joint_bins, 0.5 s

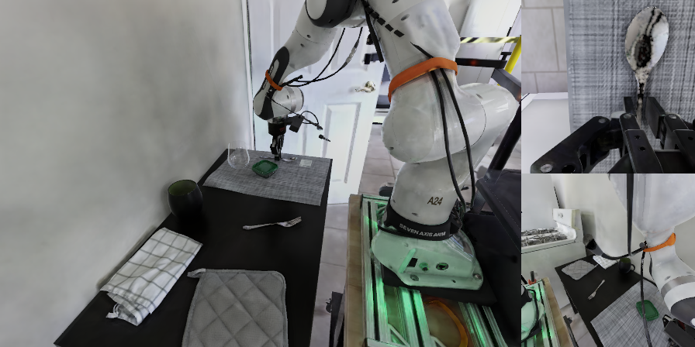R joints -46 39 0 -109 0 148 -45, 426 -450 16, -1 -1 -100, 3 100 -1, 15. Camera 176 502 556, 28 -80 -54, -95 -30 -4

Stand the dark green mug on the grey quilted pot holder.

128 128 127 128 130 128 126 81
